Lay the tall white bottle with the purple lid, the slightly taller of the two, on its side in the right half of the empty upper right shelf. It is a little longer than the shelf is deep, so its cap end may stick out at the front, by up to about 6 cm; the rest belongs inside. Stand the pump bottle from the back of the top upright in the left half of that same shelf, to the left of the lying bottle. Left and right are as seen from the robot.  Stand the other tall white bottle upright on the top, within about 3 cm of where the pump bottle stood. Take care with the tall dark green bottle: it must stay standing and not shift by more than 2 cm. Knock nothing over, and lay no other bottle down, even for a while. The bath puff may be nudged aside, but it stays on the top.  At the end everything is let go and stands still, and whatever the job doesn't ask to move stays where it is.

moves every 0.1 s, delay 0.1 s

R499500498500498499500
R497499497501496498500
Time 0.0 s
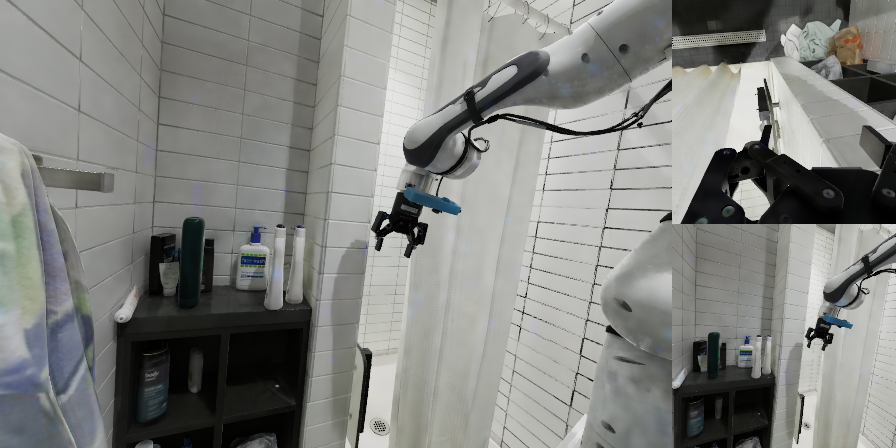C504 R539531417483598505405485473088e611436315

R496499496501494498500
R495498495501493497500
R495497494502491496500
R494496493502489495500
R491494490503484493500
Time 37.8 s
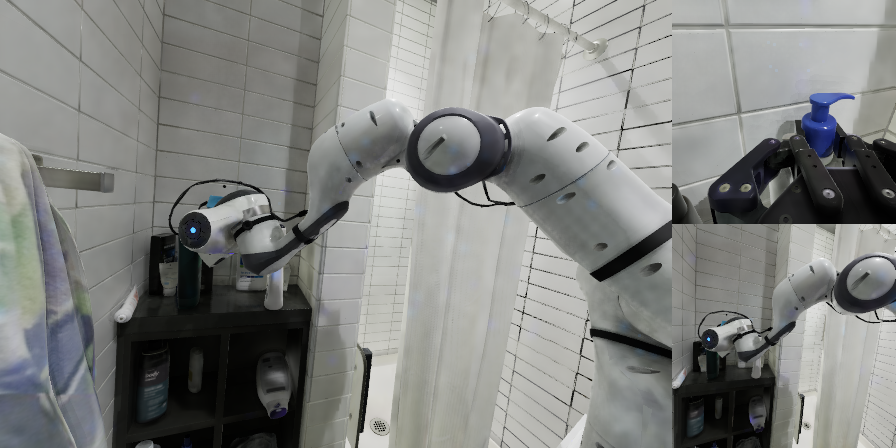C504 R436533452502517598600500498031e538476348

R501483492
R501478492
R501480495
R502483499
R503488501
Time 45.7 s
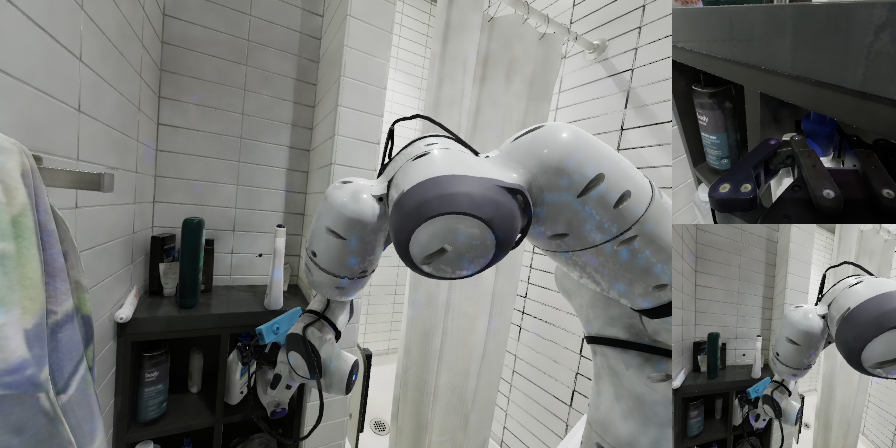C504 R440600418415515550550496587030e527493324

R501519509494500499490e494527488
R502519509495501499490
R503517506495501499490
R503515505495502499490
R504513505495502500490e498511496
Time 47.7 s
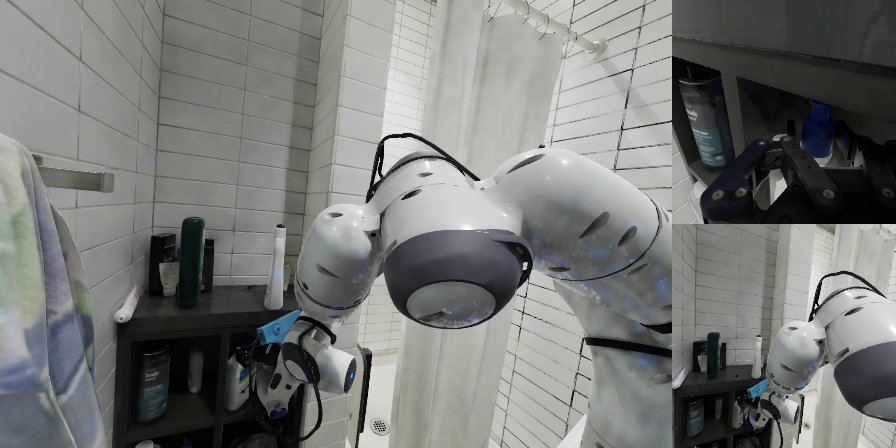C504 R440604421415517550550500586048e525502320

R501504497
R501503497
R501503498
R501502499
R501502499
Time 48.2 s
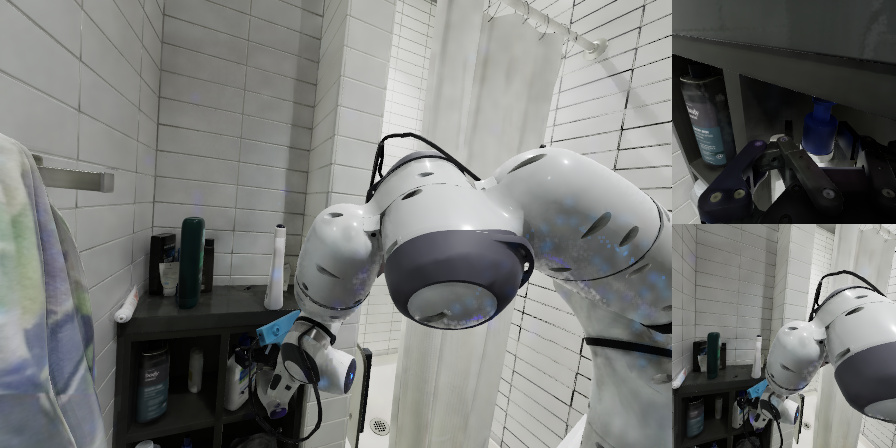C504 R440605421415518550550500586050e525502320

R501502499
R501501499
R507500496
R512498493
R518495488500500501500e503498477
R522491482e504498469
R520487472499503508500
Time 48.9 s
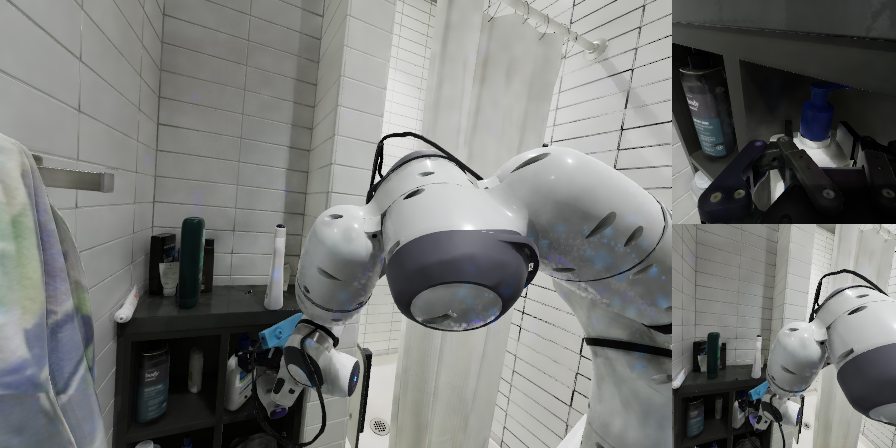C504 R443606420416519550551499586050e525502319

R518484465499505512500
R511484460498508517500
R505484458497509520500e508497468
R500482458497511522500e507495474
R497480460497513522500
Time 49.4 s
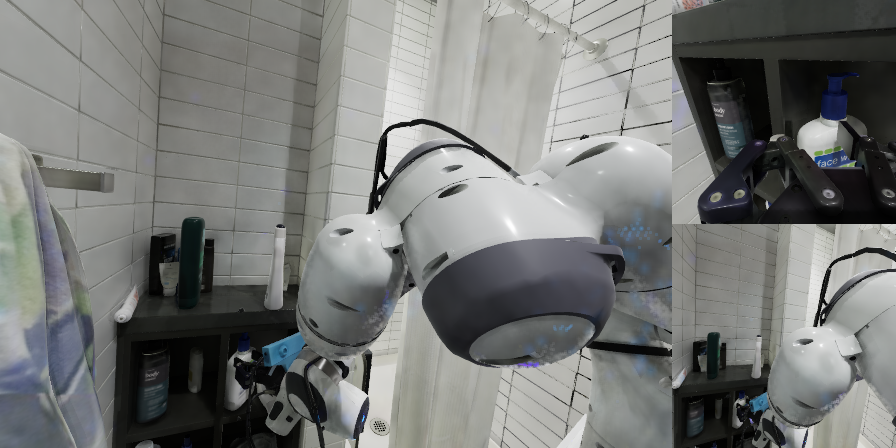C504 R447605407417511555556509582050e527502306

R497473462498516521500
R496466465498518520500
R500449472499521516500
R504435479499523512500
R513422493499523504500
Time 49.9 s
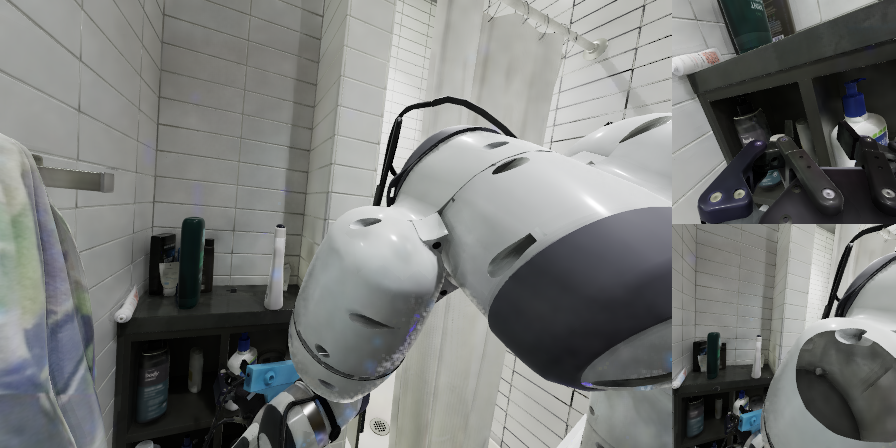C504 R446597390431494572567530568050e531496298

R521415502499522498500
R530414512498520493500
R536415518497519489500
R539419521496517487500e551415531
R540422520495516486500e557420535
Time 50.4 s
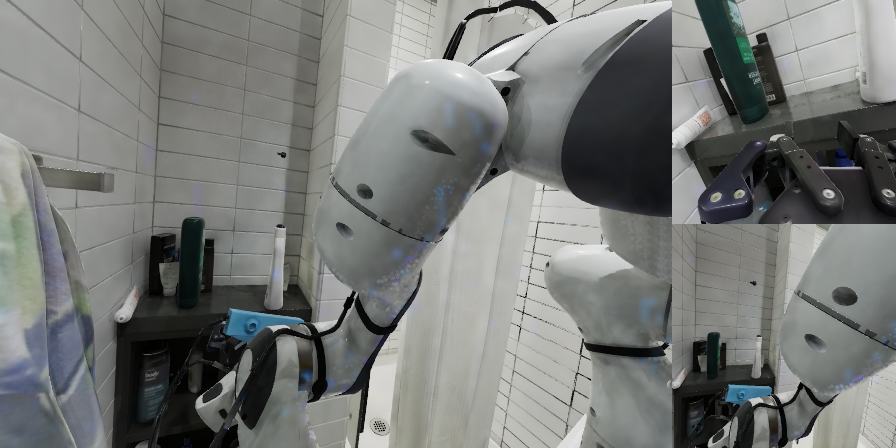C504 R448571389447493585580528552050e540476299

R540425521495512486500
R540426522496508486500
R538430525497505486500
R535434525498502485500
R529439531499500485500
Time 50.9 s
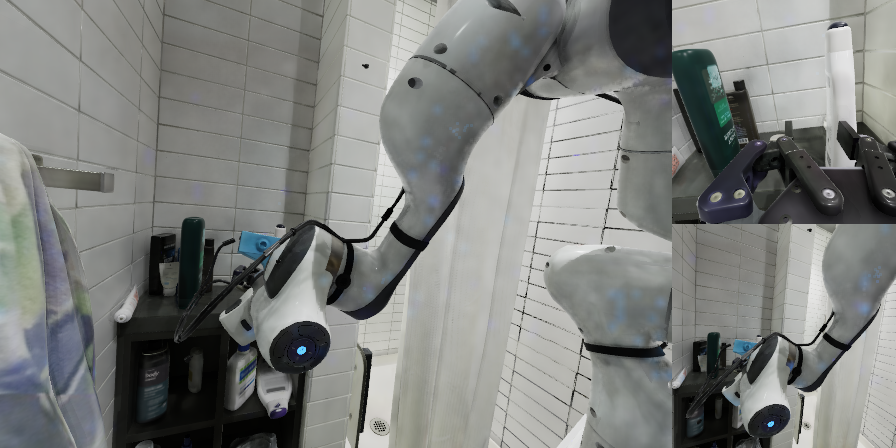C504 R457542398460502591590516540050e558451312

R524443537499500486500
R518460532499500489500
R512477524499500493500
R507490515500500496500
R503497511
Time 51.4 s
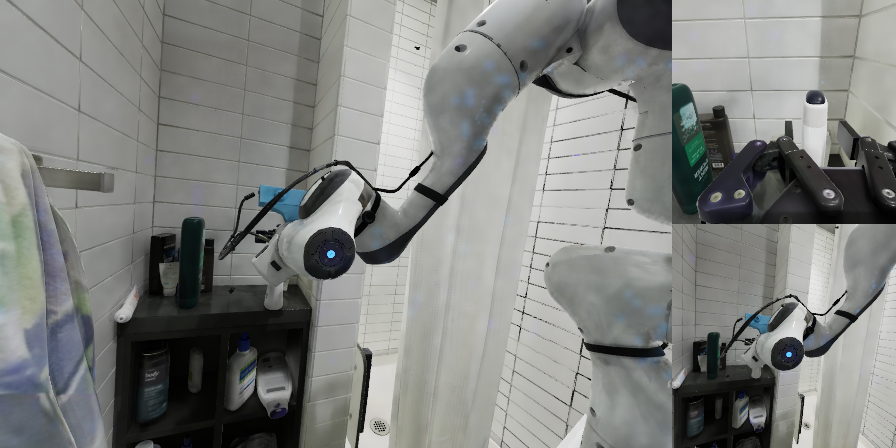C504 R464522410461508592592502539050e577440326

R501499511
R500498513
R500497514501501498500
R499497513
R498497511
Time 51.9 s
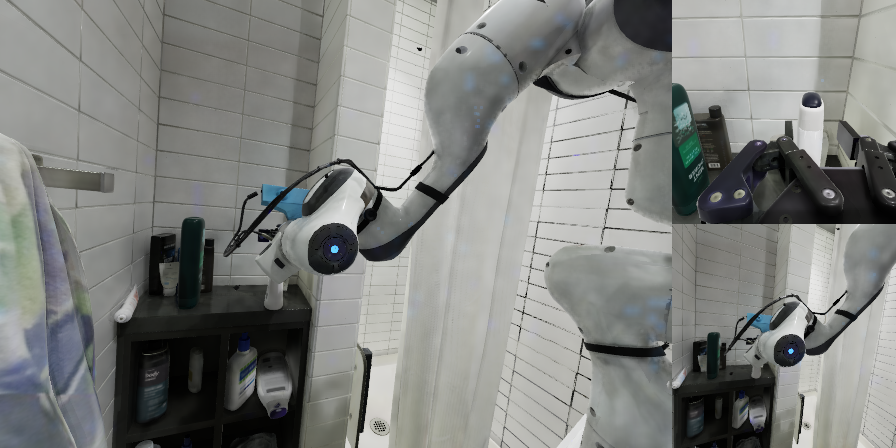C504 R464522412461509592592501539050e577440327

R497496509
R497496508
R497496508
R498497508
R498498507
